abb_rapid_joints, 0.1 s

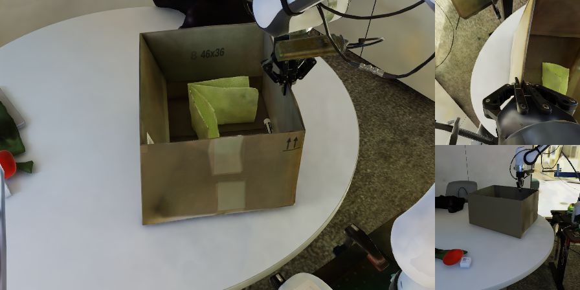R joints -12 6 1 -126 -2 131 11, 528 -111 253, -2 -2 -100, 37 93 -3, 8. Camera -90 466 881, 61 -37 -70, -53 -85 0
MoveAbsJ [-11.9,6.1,0.5,-125.9,-2.0,131.2,11.4], vmax, fine, tool0;
g_MoveTo 7.7;

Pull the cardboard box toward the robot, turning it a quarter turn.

MoveAbsJ [-13.7,8.2,0.6,-122.2,-0.5,130.6,-5.3], vmax, fine, tool0;
g_MoveTo 0.1;
